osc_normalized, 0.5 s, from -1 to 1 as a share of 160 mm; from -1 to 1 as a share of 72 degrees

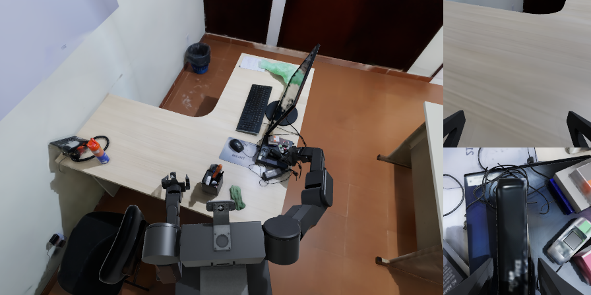R 544 -369 59, 36 57 -74, 84 -54 -1, 43. L 440 230 68, 93 0 -38, 0 -100 1, 99. Camera -189 3 1321, 54 -2 -84, -4 -100 -1

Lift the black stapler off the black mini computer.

[0.001, 0.001, -0.003, 0.003, -0.006, -0.003, 1.00, 0.000, 0.000, 0.000, 0.000, 0.000, 0.000, -0.98]
